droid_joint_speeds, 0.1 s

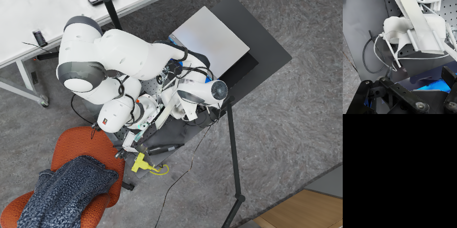R joints 116 -22 32 -158 26 124 -40, 291 -144 205, -6 25 -97, 21 95 23, 89. Camera 38 -298 1249, 12 15 -98, 78 -62 0

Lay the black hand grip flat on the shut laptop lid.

[-0.47, 0.06, -0.48, -0.03, -0.44, -0.21, -0.31, 0.00]
